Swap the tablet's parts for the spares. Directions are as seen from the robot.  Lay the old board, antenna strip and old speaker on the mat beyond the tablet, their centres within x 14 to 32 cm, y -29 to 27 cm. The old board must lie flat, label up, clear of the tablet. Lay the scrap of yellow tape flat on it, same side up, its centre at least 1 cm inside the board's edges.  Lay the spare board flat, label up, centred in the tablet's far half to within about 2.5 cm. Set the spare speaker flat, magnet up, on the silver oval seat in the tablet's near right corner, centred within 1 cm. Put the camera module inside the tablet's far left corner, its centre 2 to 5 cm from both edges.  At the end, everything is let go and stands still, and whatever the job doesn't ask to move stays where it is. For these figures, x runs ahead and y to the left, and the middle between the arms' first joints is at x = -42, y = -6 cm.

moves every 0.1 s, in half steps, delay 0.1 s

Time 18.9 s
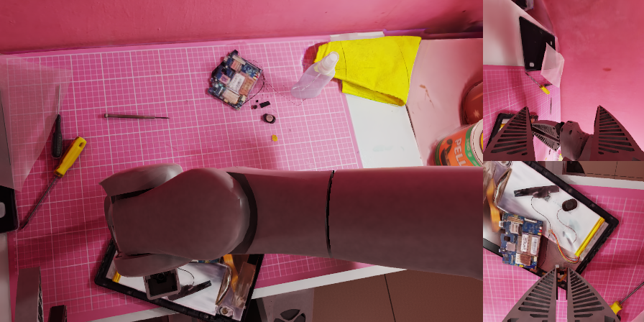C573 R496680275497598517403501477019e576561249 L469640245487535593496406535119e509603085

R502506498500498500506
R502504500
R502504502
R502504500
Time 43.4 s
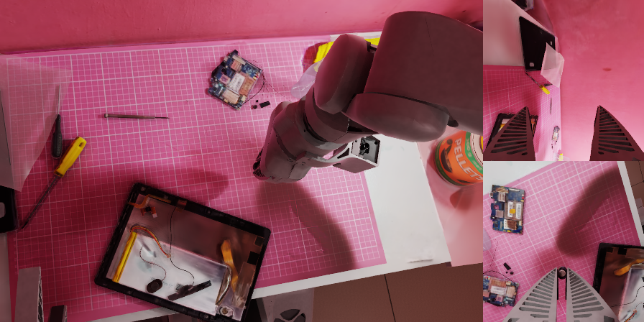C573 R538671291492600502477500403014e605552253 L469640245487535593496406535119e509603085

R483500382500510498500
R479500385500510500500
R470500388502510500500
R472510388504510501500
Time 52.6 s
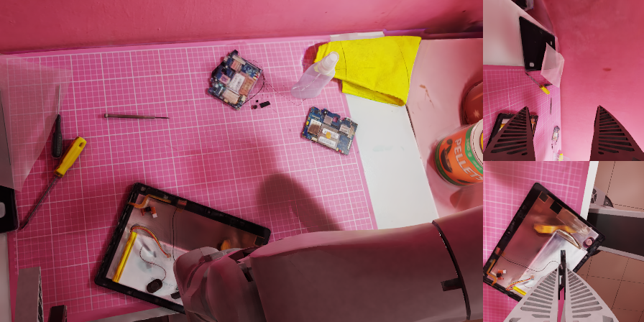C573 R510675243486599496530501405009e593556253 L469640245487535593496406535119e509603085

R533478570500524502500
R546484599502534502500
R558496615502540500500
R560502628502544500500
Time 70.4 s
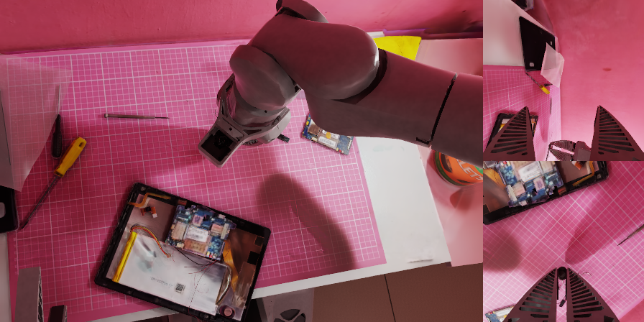C573 R533679306507599508421501562014e593564253 L469640245487535593496406535119e509603085

R506522503
R502516502
R500510502502498500514
R502506502502498500509e498494500
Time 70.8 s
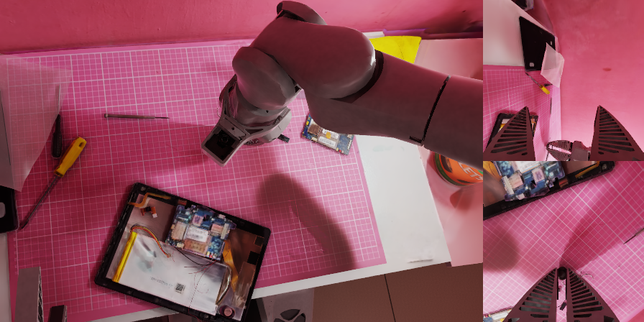C573 R534682307507599508421501562016e593566253 L469640245487535593496406535119e509603085

R502504500
hold
hold
hold
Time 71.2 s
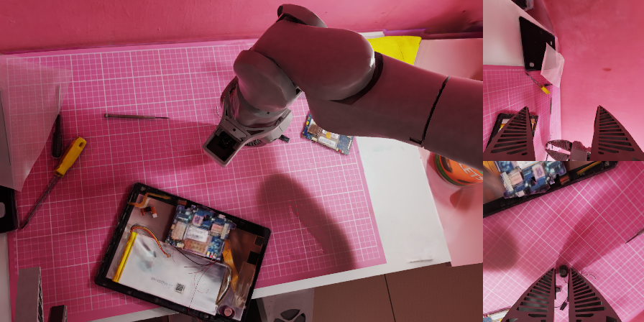C573 R535682307507599508421501561023e593566253 L469640245487535593496406535119e509603085

hold
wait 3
R502494500
R502486500
R502468498
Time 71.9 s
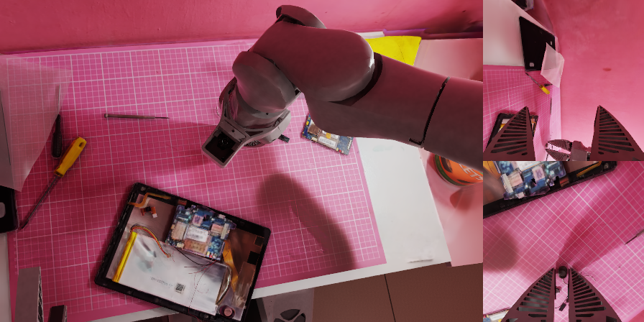C573 R534682307507599508421501561023e593565253 L469640245487535593496406535119e509603085

R503456496
R504444490500502500540
R505438485500502500540
R507434473500502500540
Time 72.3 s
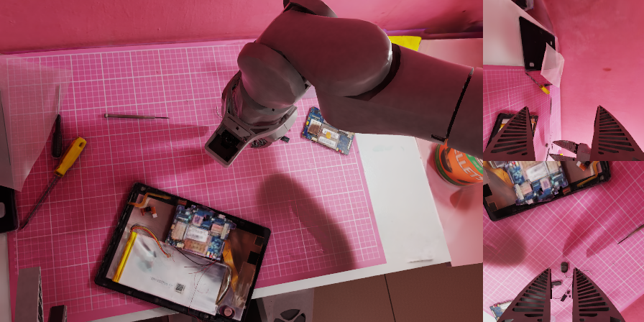C573 R535674305507599508420501560049e595559253 L469640245487535593496406535119e509603085

R508432465500502500540e518428491
R508436465500502500540e516430490
R508442475502502498535
R505458485502502500520
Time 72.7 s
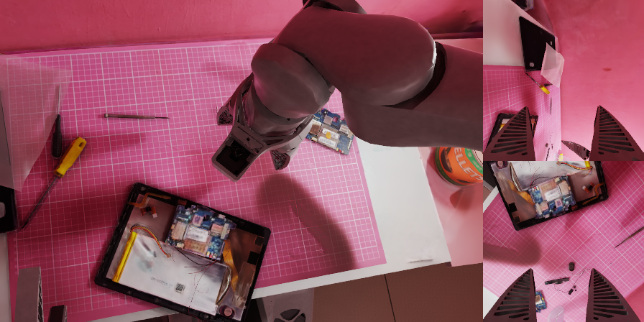C573 R536663298508599508420501560107e598547252 L469640245487535593496406535119e509603085

R504470488500502500508
R501484494
R500492498
R502496498
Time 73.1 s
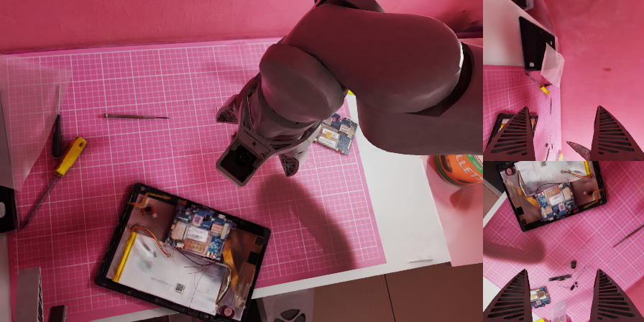C573 R536658296508599508420501561120e600543251 L469640245487535593496406535119e509603085

R500496498
hold
hold
hold
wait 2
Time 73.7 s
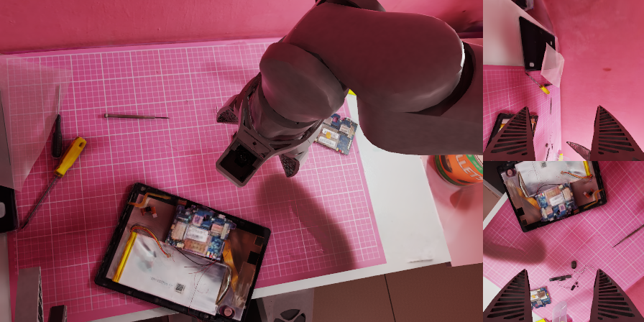C573 R536658296508599508421501561120e600543251 L469640245487535593496406535119e509603085

hold
hold
hold
hold
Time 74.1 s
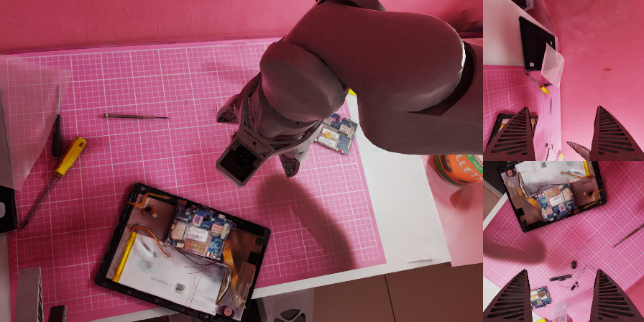C573 R536658296508599508421501561120e600543251 L469640245487535593496406535119e509603085

hold
hold
hold
hold
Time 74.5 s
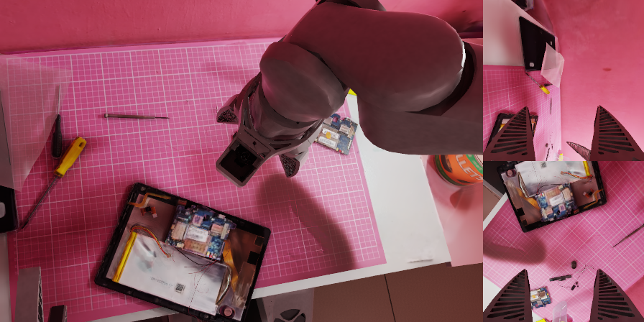C573 R536658296508599508421501561120e600543251 L469640245487535593496406535119e509603085

hold
hold
hold
hold
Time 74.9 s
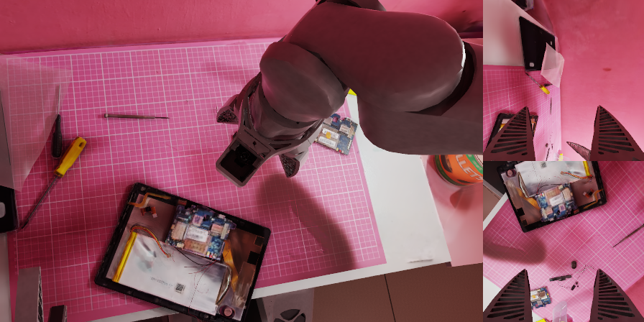C573 R536658296508599508421501561120e600543251 L469640245487535593496406535119e509603085

done
